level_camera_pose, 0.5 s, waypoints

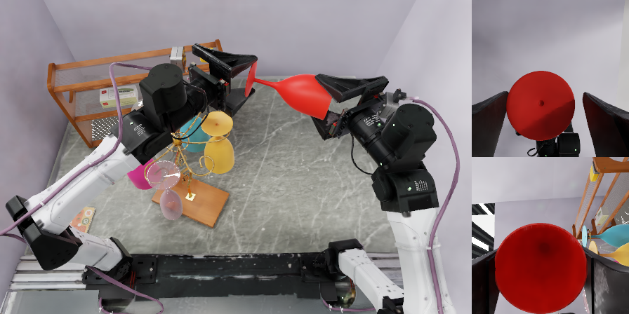R 176 482 440, -44 1 90, -1 100 -2, 82. L 32 475 482, 67 0 74, 0 -100 0, 88. Camera 949, 1 86 51, 100 -2 0
R544621360456501590499600498082 L508619371567500574500400500088

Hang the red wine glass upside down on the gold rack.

R544620360457500590498600499068 L508619371567501574500400500061
